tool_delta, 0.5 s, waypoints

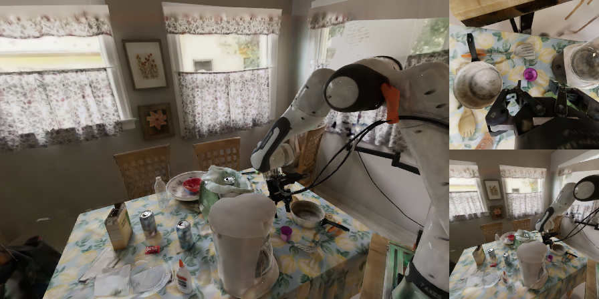R 221 604 702, 16 91 -37, -87 -5 -49, 75. Camera 722, -2 36 93, 100 7 0

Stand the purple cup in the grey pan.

R489494517502501511501
